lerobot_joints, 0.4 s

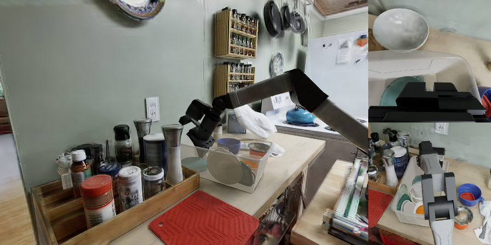R joints 32 143 124 -41 20 17, 505 257 20, 58 -5 -81, 11 -98 14, 0. Camera 23 757 312, 74 -64 -21, -65 -76 -2
{"j1.pos": 31.7, "j2.pos": 142.8, "j3.pos": 123.7, "j4.pos": -40.8, "j5.pos": 20.2, "j6.pos": 17.0, "grip.pos": 0}

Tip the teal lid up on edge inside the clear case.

{"j1.pos": 36.6, "j2.pos": 142.7, "j3.pos": 126.1, "j4.pos": -47.8, "j5.pos": 20.4, "j6.pos": 27.7, "grip.pos": 0}
